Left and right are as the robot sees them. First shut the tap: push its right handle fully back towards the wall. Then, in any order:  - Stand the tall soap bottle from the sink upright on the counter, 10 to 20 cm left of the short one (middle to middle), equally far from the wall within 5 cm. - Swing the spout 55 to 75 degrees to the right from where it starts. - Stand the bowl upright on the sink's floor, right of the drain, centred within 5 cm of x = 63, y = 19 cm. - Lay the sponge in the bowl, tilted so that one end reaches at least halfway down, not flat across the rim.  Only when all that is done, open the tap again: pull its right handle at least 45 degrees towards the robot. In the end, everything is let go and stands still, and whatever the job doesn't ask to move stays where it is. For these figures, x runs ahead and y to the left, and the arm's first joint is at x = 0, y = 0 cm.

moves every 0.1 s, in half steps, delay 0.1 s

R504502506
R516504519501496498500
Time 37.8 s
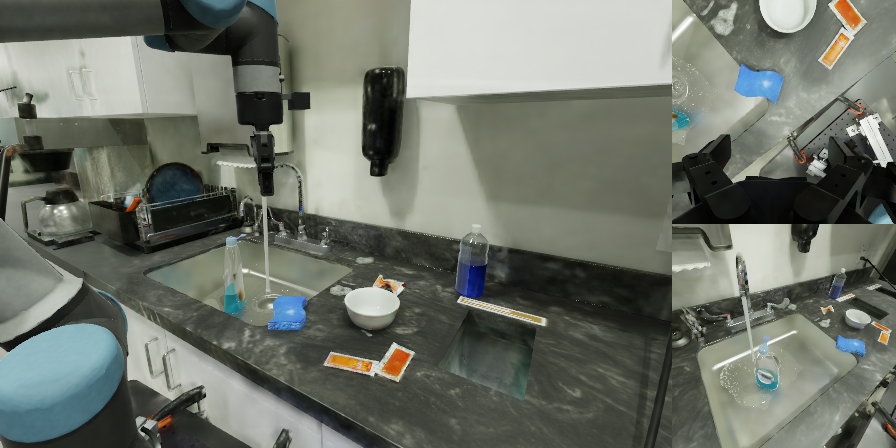C516 R468533397500600502526502403085

R532510540502490494500
R546518565504484491500
R557528588505480487500
R564536608508478486500
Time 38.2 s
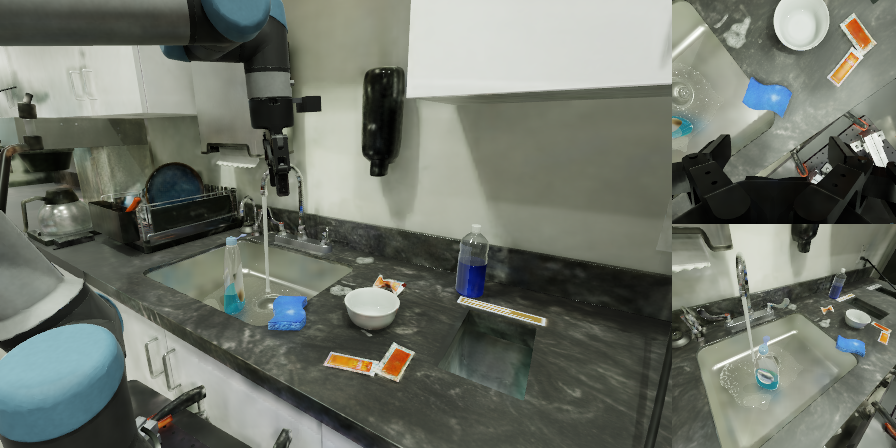C516 R474535405505600504532503405085

R566544625508474486500
R563554644508472484500
R553566659509470482500
R541576669512468481500
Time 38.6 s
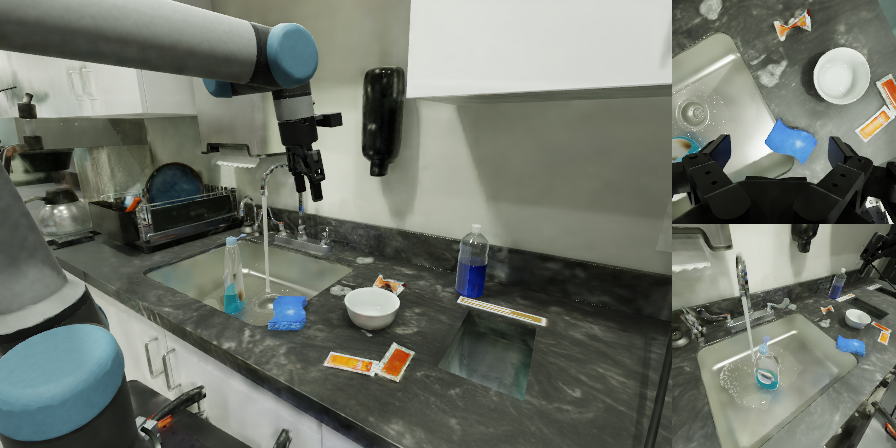C516 R486543429513598511547504412085

R524584674511468483500
R510590673511468483500
R494596669511468483500
R480600661513468483500
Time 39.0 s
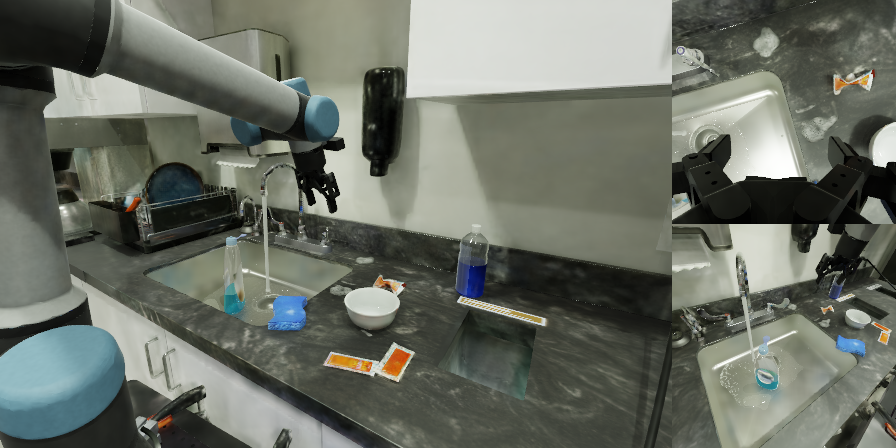C516 R491558461522595522564503424085

R465602649513470483500
R455598635512474485500
R450592616509476486500
R451582597508480490500
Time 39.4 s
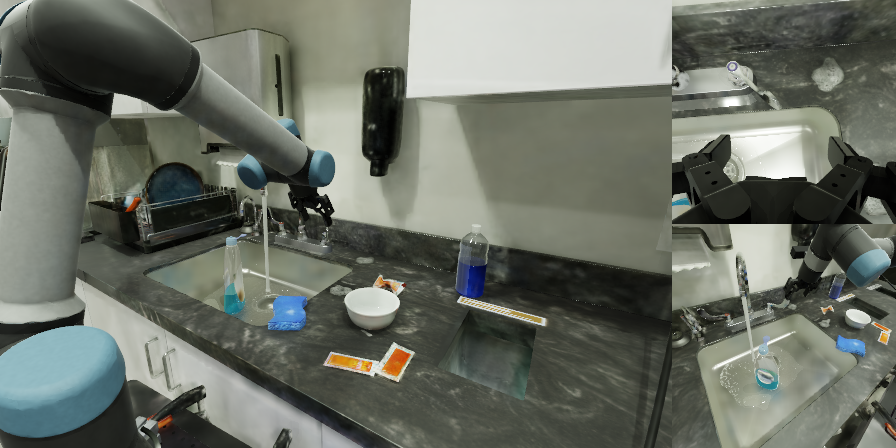C516 R485576488526590535578502437085

R453570574507484492500
R463552552507488494500
R476534529504492495500
R489518513
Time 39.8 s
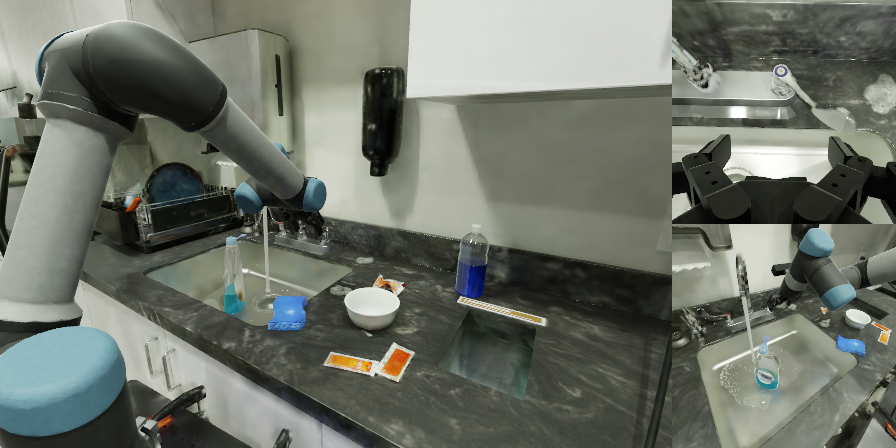C516 R477586501527587542583500445085

R495510502
R498506499
R499506497
R499506497
R499506497
R498504499
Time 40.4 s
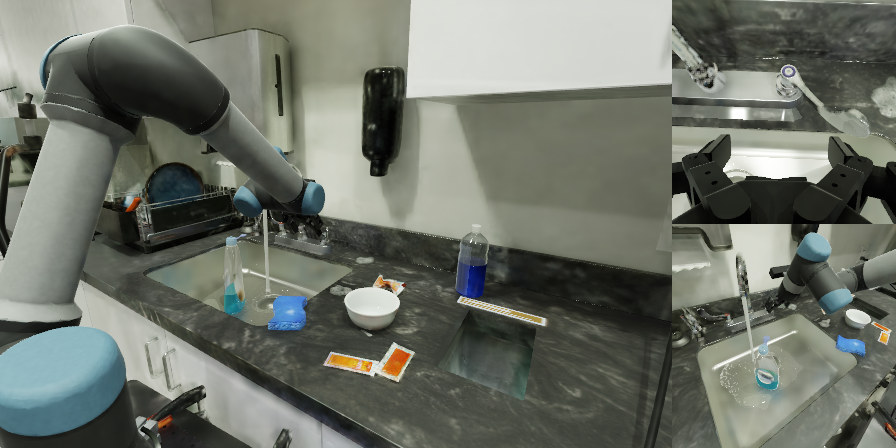C516 R476588502527586543584500446085

R498504499
hold
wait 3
R509500499500498500500
R515500499500496500500
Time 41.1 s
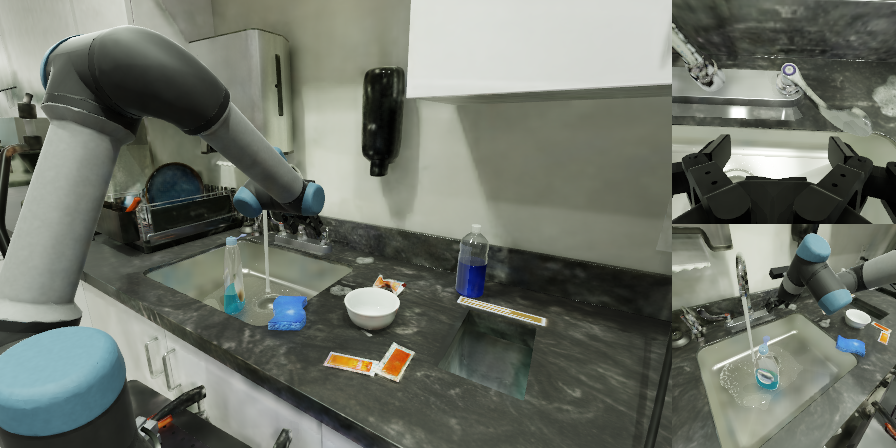C516 R476588502527586542584500446085

R522500500500494500500
R523500502500492500500
R525498501500492500500
R525496501500492500500
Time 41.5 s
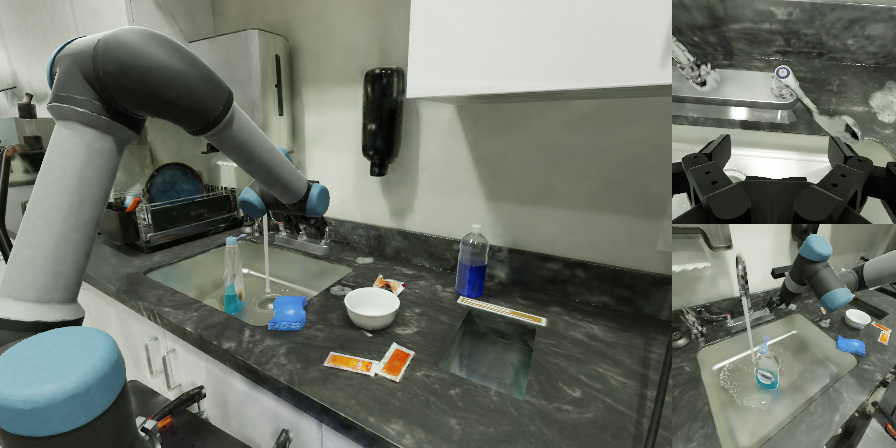C516 R480589502525587543587500450085

R525496501500494500500
R526496504500494500500
R525496503
R524496505502494501500
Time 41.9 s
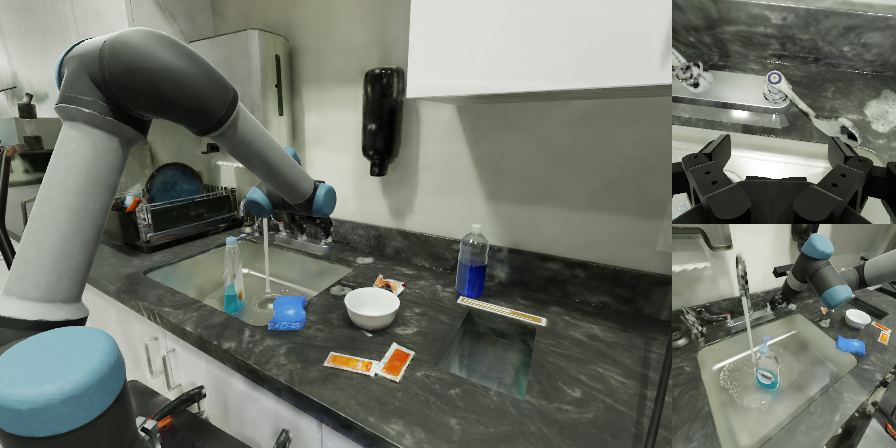C516 R483589502523587544588500453085

R525496507502492501500
R527496508500490500500
R526496510500490500500
R524496509500490500500
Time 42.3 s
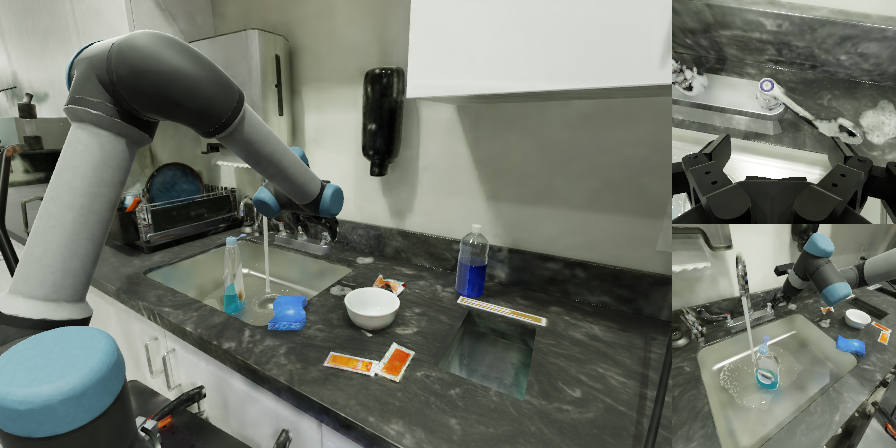C516 R487589503520587545591500459085

R526496510503490499500
R521496506501494498500
R520496510501494498500
R518496513500494500500
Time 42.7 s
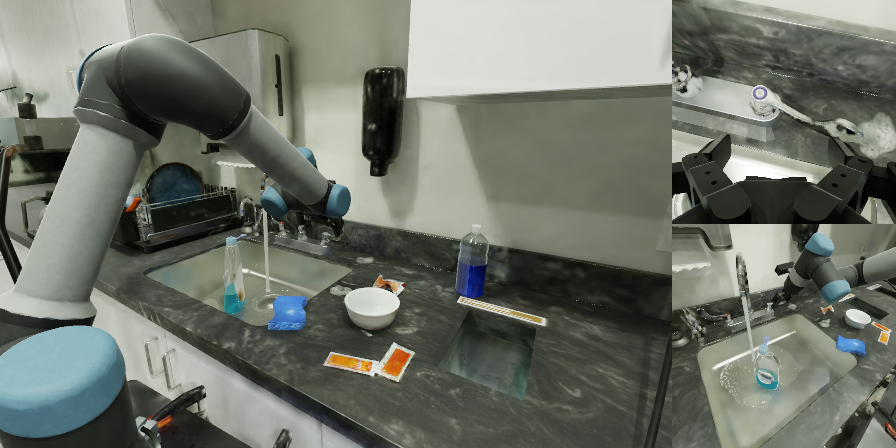C516 R490589504519587546593500463085

R521496517502490501500
R522494515502490501500
R522494515500490500500
R521496517500492500500
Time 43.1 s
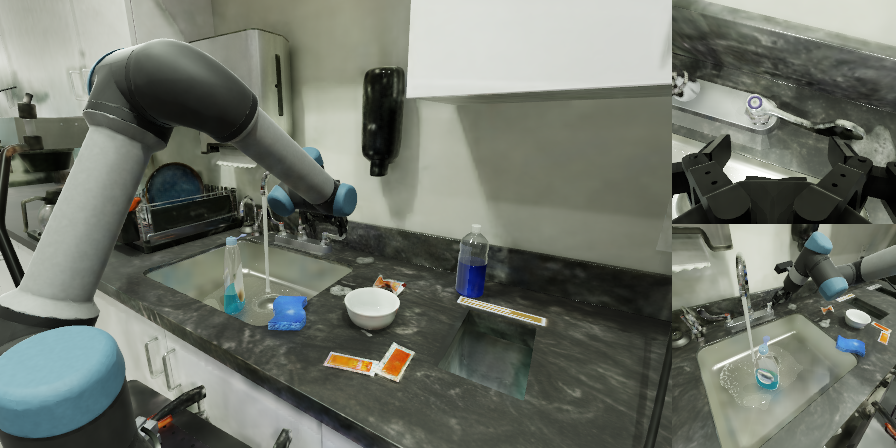C516 R493589507515587547595500468085

R517496513500494500500
R514496514503494499500
R513496516501492498500
R516496521502490501500
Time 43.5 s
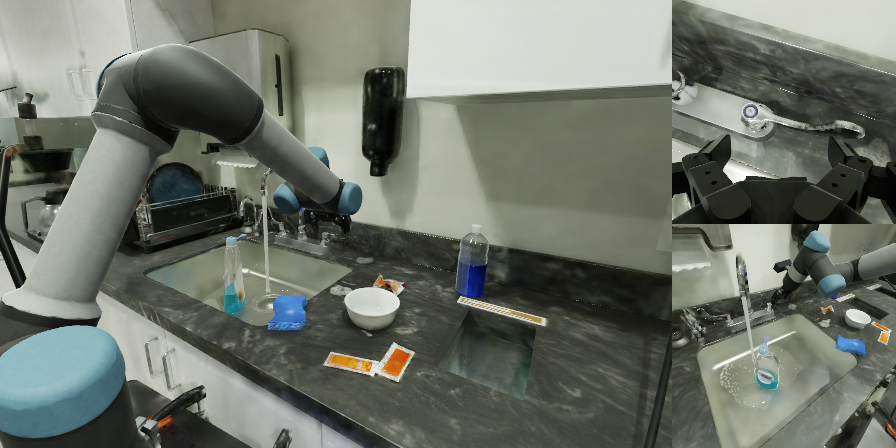C516 R495589509514587548596500473085

R516496521500490500500
R514496520502490501500
R514496520501490498500
R510496514502494501500
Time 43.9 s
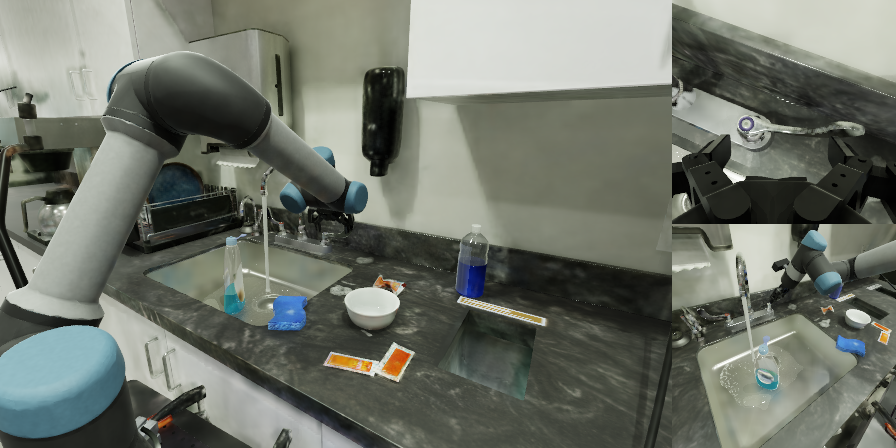C516 R497589513510587549598500480085

R507496509
R505496504
R505496504
R505496504
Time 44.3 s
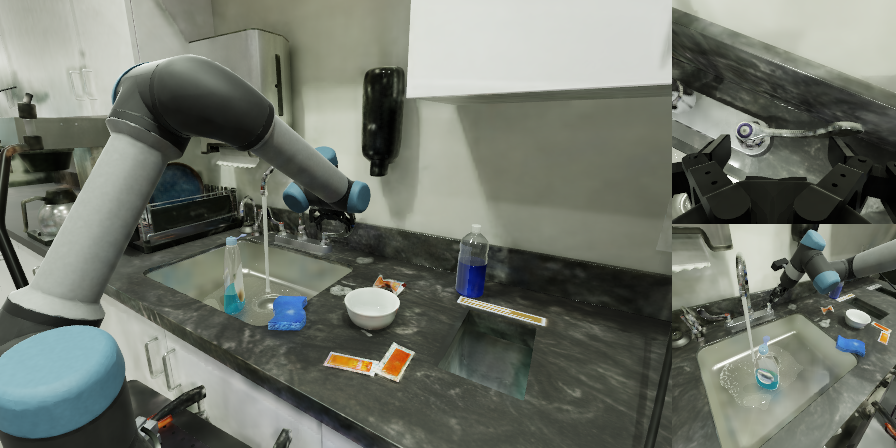C516 R497589514509587549598500481085

R504496506
R502496505
R502498505
R501498503
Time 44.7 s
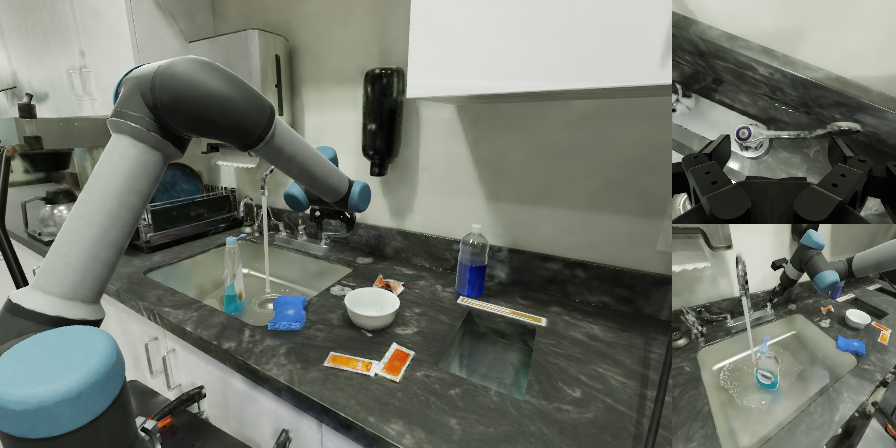C516 R498589514509587549598500481085

R500498504
R500496504
R500498504
R500498504
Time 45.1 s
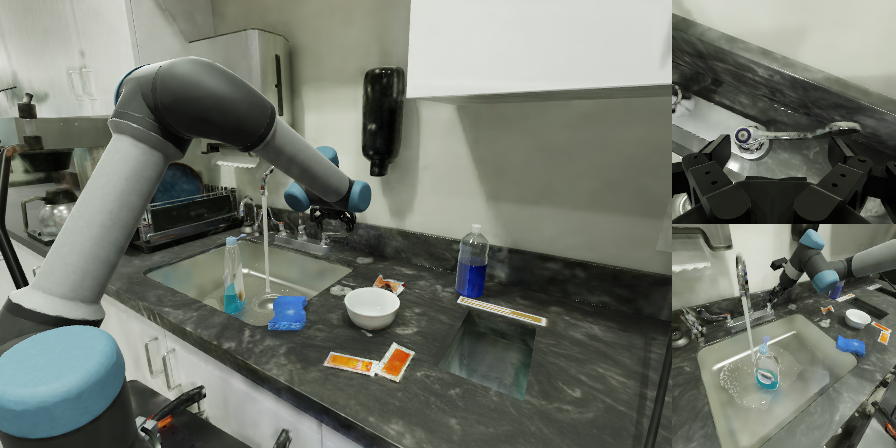C516 R498589515509587549598500481085

R500496504
R500496506
R500496506
R500496506
R497494507
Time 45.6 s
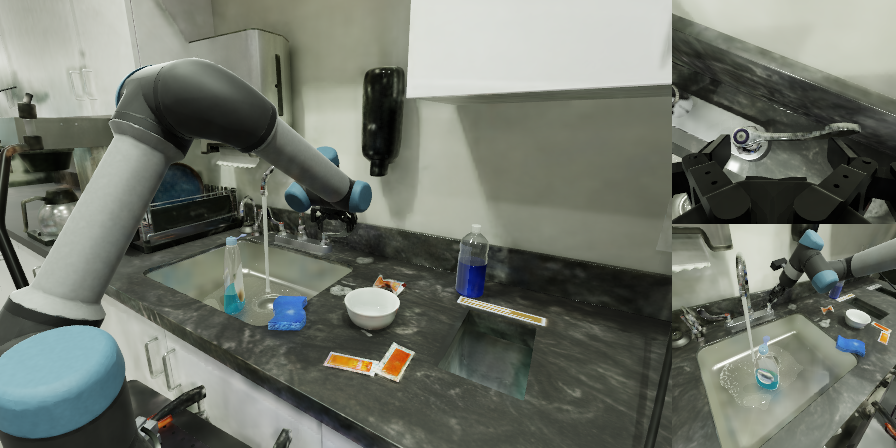C516 R498589515509587549598501480085

R497494507
R498494510
R500500500500500500500
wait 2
R499492504
R497480484
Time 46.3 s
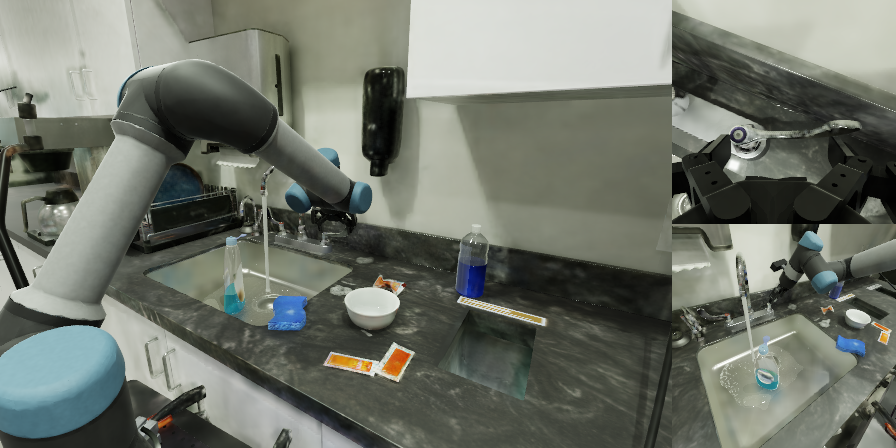C516 R499590515509587548598501480085

R494466464
R493446433
R491436417
R495454440
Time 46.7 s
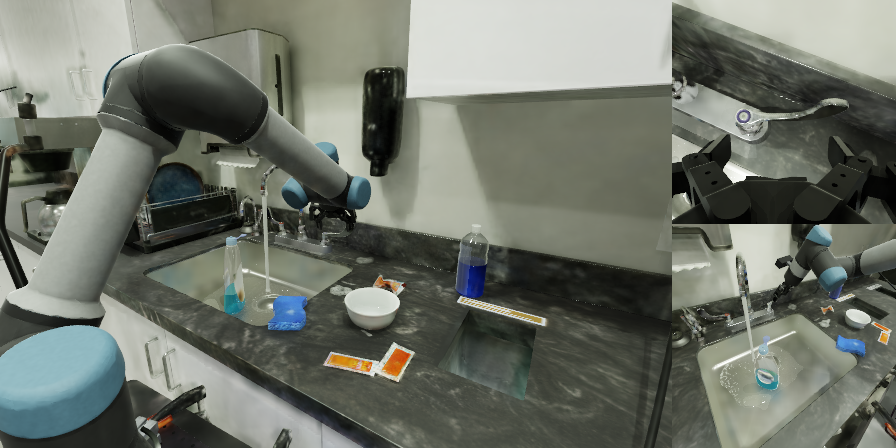C516 R498585507509587548598501480085

R497478473
hold
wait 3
R489498496
R458496493505498498500
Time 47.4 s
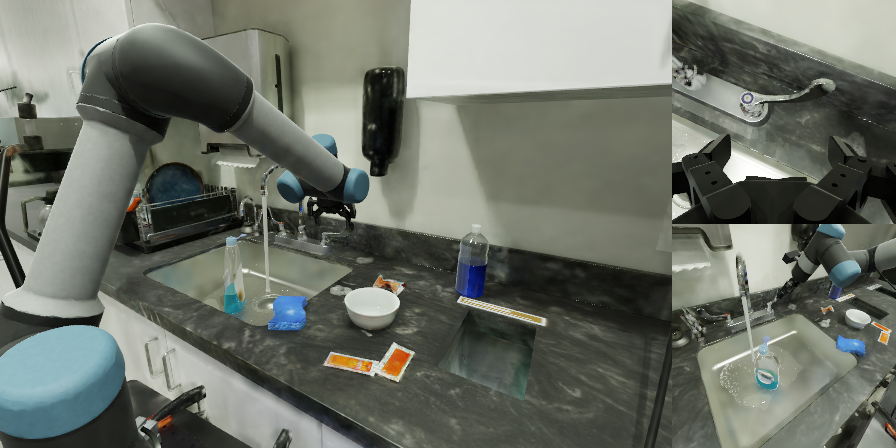C516 R497580502509587549598501480085

R411492486510496495500
R367488473515492495500
R332488458519492494500
R311486439523490496500
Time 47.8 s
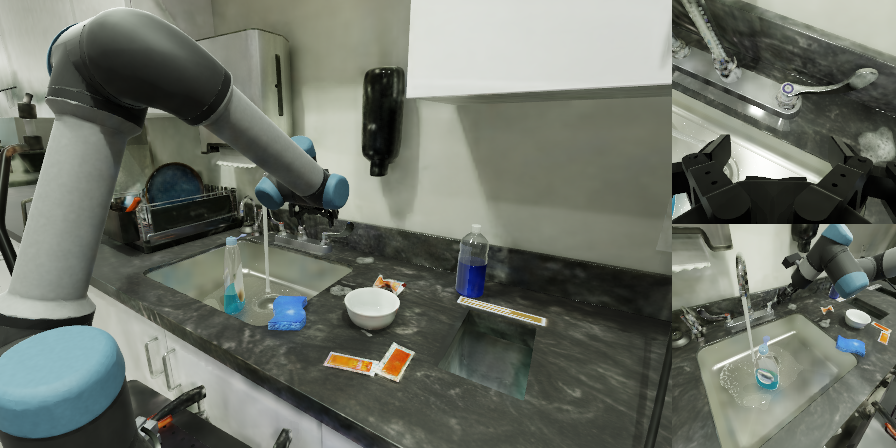C516 R480579498510583554599499483085

R299486420526490495500
R301486403525488497500
R311488390524488498500
R333490388523488500500
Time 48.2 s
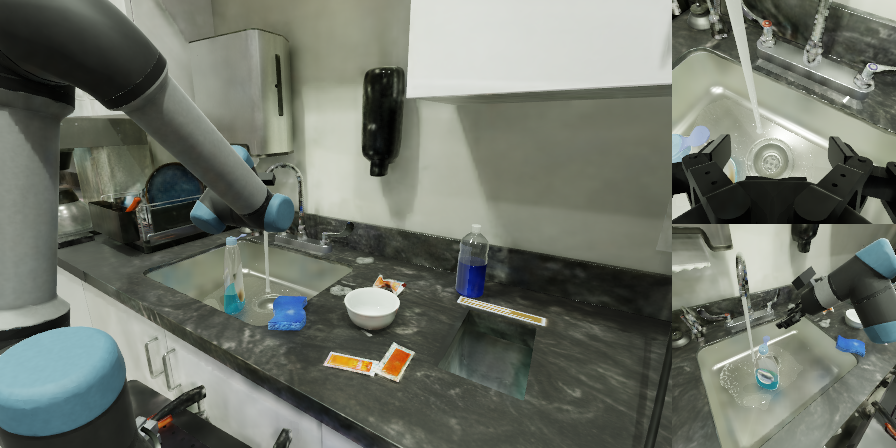C516 R440577480507572569600499491085

R361492394519490501500
R394494413515492499500
R434496443511494500500
R471498474
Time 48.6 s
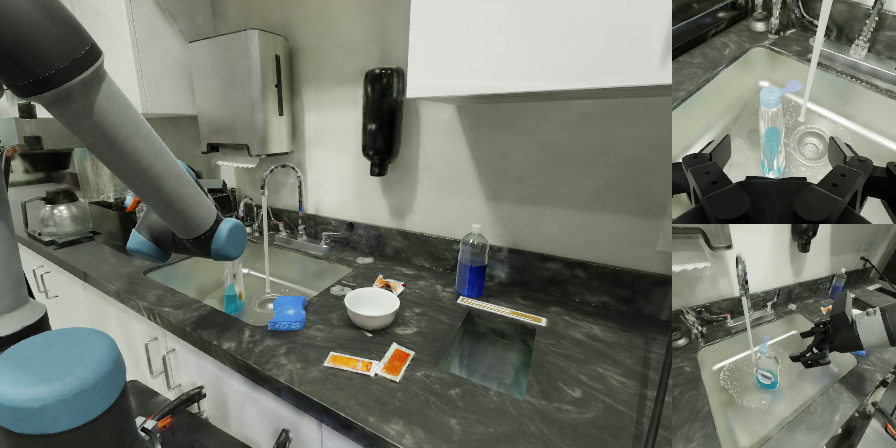C516 R420576465503565576600500496085

R493500495
hold
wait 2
R499508508
R500516517
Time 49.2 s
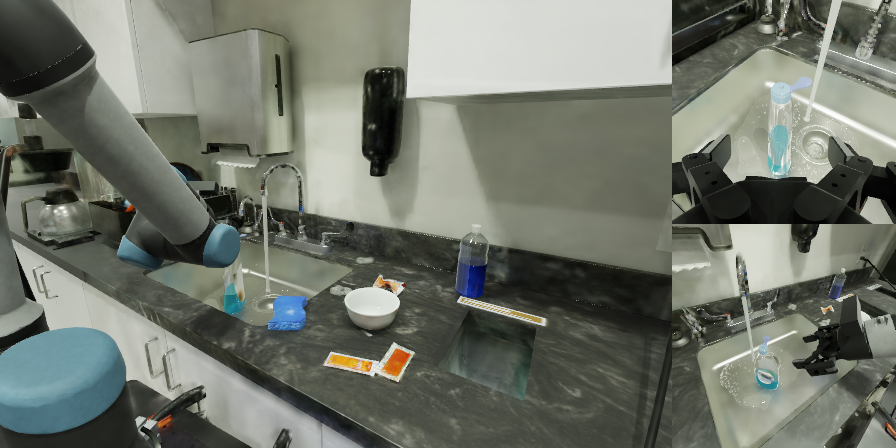C516 R418576463502564577600500497085

R499522525
R501522526500498500500
R501522526
R501522526500496500500
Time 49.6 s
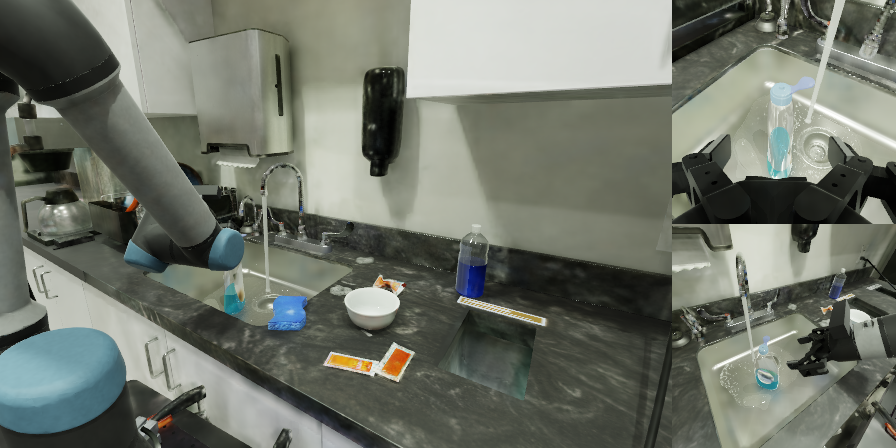C516 R418580468502564577600500498085

R501522526
R502520524
R502520524500498500500
R501520526
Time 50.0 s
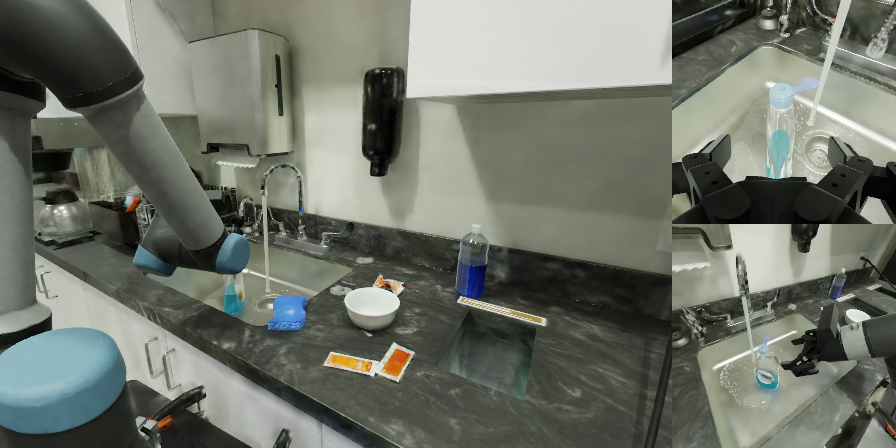C516 R419584472501564577600500499085

R500522528
R501524526500498500500
R501524526
R501524526498496499500
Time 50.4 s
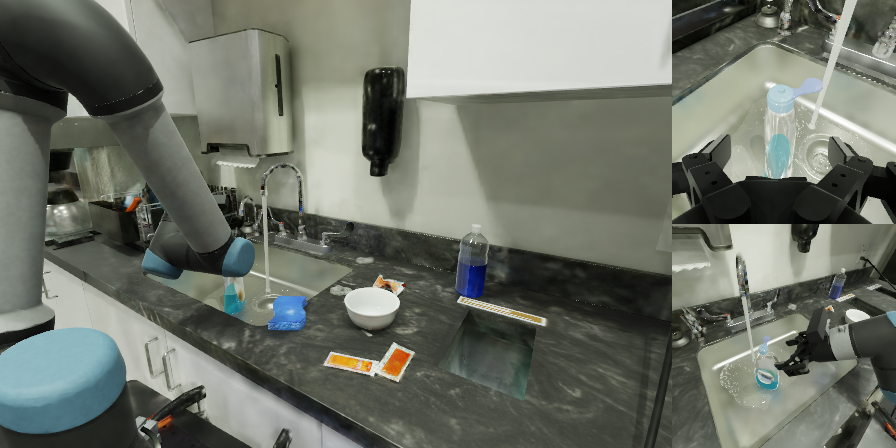C516 R419587476500564577600500500085

R501522526
R500522523
R499522525
R499522525
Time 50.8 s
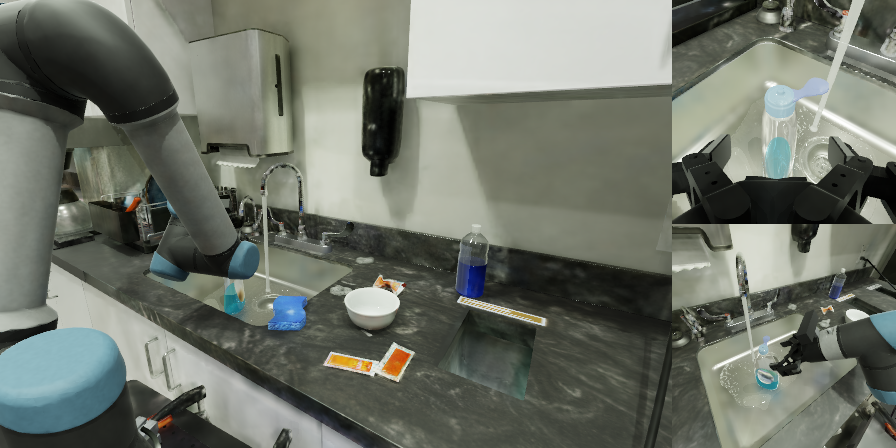C516 R419591480499564576600499502085

R498522527
R499522525
R498524527
R499524525499498502485
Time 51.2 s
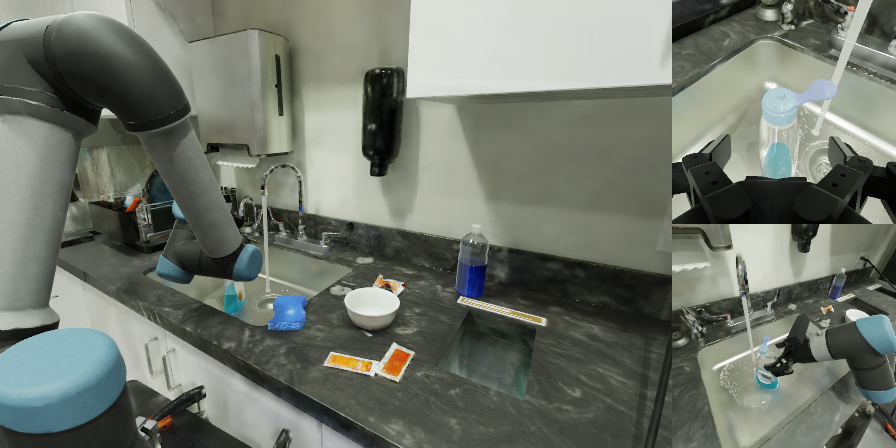C516 R419595485499564576600499502085

R498524527499498502485
R500518522500500500486
R500516517500500500485
R499512513500500500485
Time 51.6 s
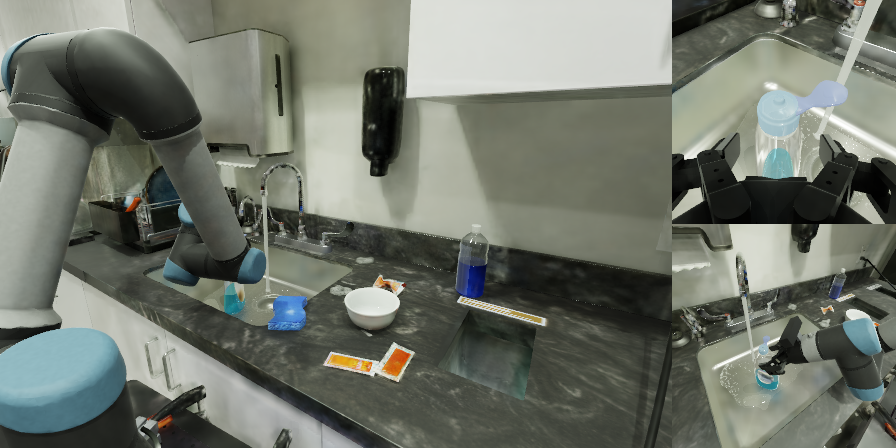C516 R419598489498564576600500502069

R499508508500500500460
R500504504500500500460
R500502500500500500460
R500504500500500500461
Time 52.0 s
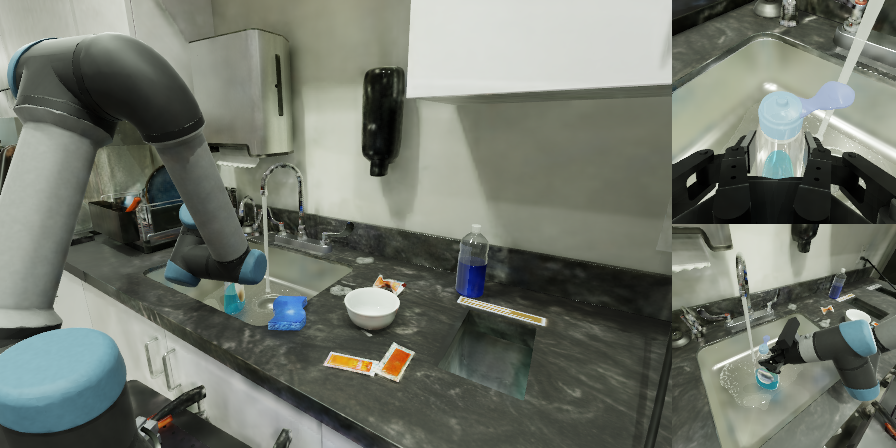C516 R419599490498564577600500502036

R500500500500500500466
R500498500500500500467
R500478500500500500467
R500460500
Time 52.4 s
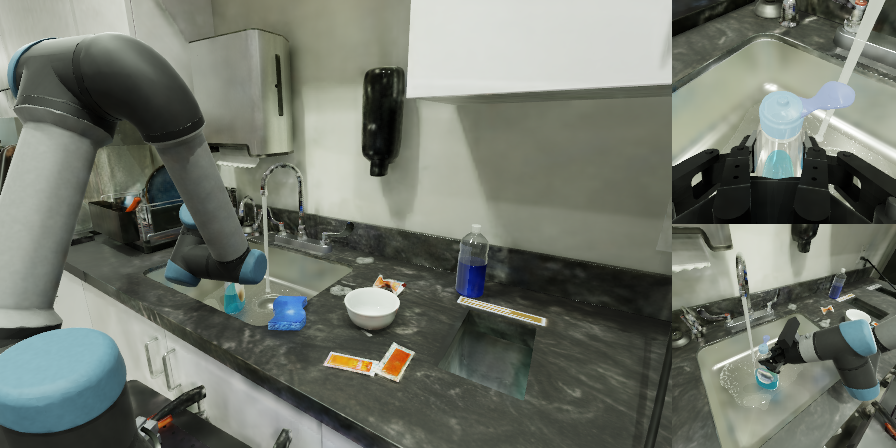C516 R419599490498564577600500502033

R513428499
R527410497
R566404491500516500490
R593412486500532500490
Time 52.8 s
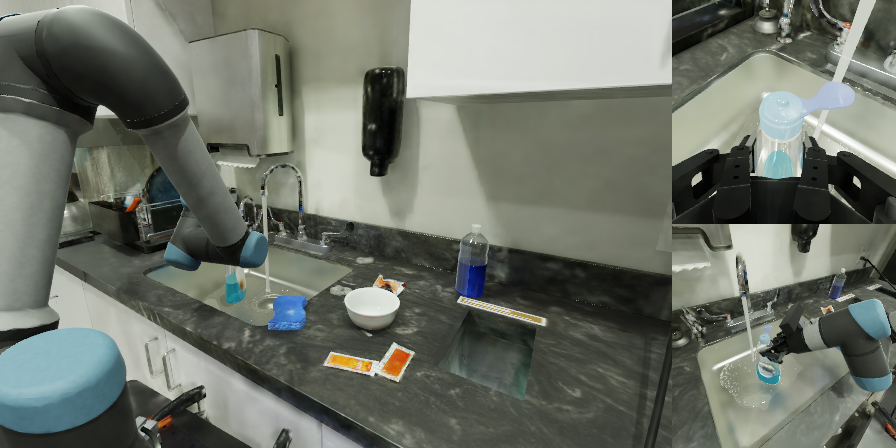C516 R422587489499565576600500502032

R614418481502544501490
R614418481503544499490
R614418481503544499490
R613418483501544498490
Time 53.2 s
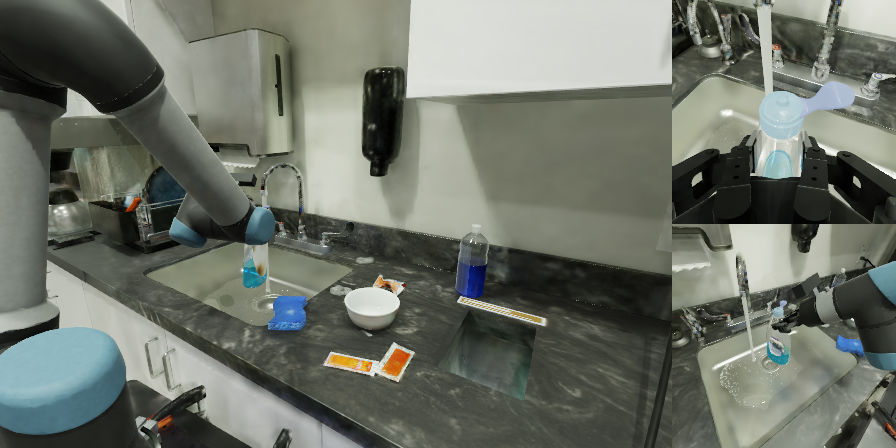C516 R441573486518565574597500476032

R612418480503544499490
R612418480503544499490
R613418479503544499490
R614418481500544500490
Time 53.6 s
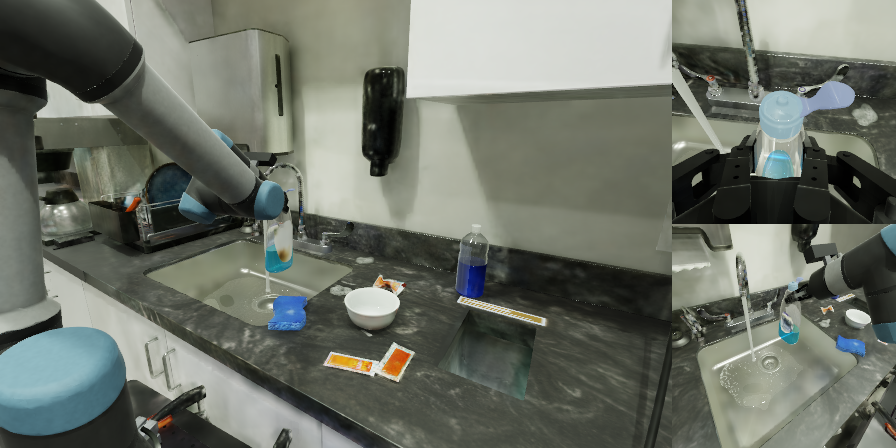C516 R461560482538565566587500450032

R613418479500544500490
R613416479502544501490
R613416479503544499490
R613416479503544499490
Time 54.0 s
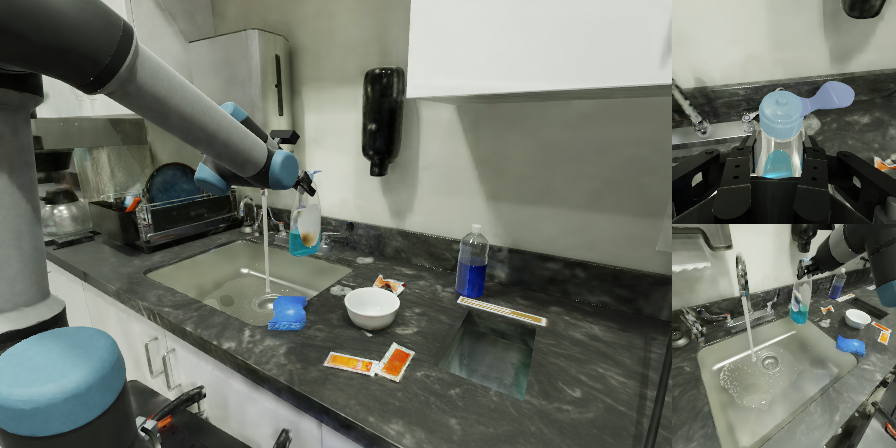C516 R482546478554565553570500428032

R611418478501544498490
R612422476501544498490
R571450486500528500490
R533478493500512500490
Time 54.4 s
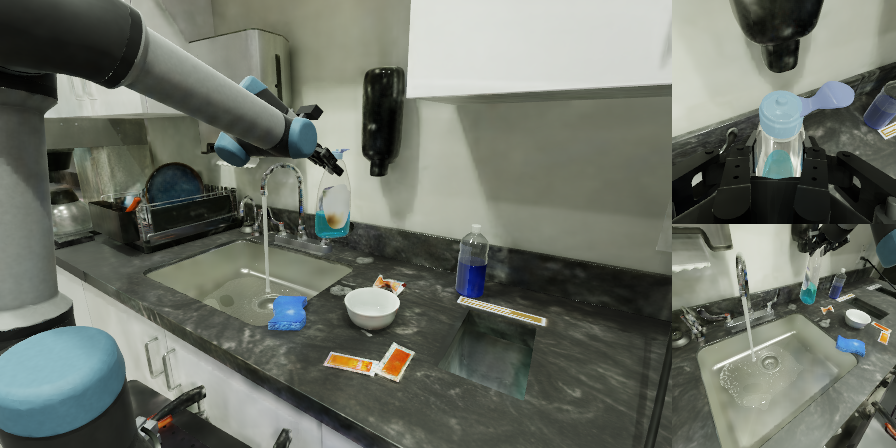C516 R503531474568564535546500411032

hold
hold
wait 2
R533514502
R611554501
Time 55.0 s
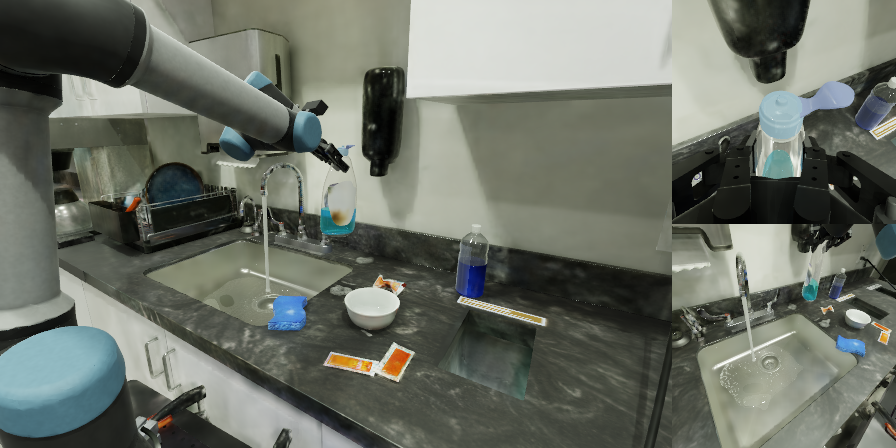C516 R504531474568565535546500411032

R706606488499502502490
R764638463
R678594465
R652582455501498498490
